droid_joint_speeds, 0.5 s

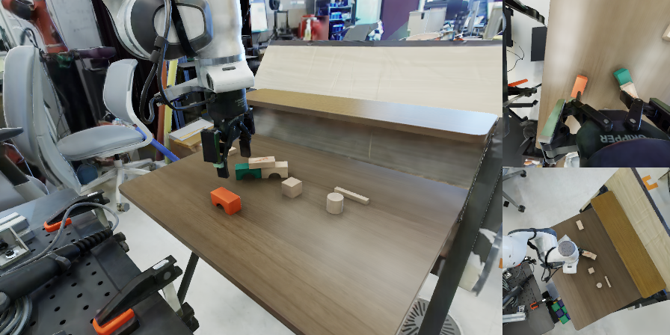R joints 19 34 -16 -120 18 153 58, 583 24 66, 3 1 -100, 93 36 3, 89. Camera 282 -396 323, 56 69 -45, 75 -66 -8

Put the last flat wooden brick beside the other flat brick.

[-0.14, 0.28, 0.14, 0.56, -0.15, -0.27, -0.48, 0.00]
